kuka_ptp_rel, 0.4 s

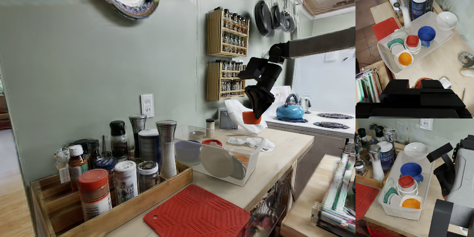R joints 7 93 88 -68 -28 -55, 322 87 174, 20 50 -84, 91 -41 -3, 4. Camera 23 757 312, 74 -64 -21, -65 -76 -2

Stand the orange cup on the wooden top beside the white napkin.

PTP_REL {A1 1.09, A2 1.93, A3 -17.48, A4 19.84, A5 0.35, A6 1.77}
GRIP(0.0)
